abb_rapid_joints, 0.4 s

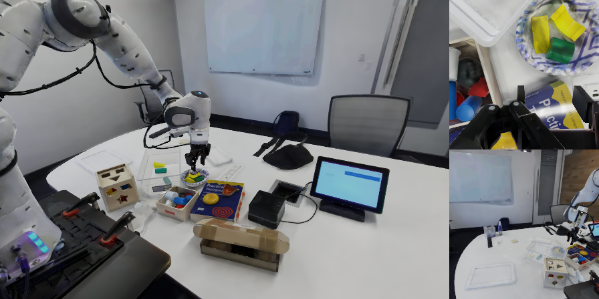R joints 10 44 -19 -109 44 147 54, 601 -72 144, 5 17 -98, 99 -13 2, 55. Camera -60 -638 660, 75 48 -45, 52 -85 -4
MoveAbsJ [10.2,44.3,-18.9,-109.4,44.0,146.5,53.8], vmax, fine, tool0;
g_MoveTo 55.2;

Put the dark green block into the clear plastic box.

MoveAbsJ [12.0,52.7,-19.0,-100.1,46.3,145.4,67.4], vmax, fine, tool0;
g_MoveTo 54.9;
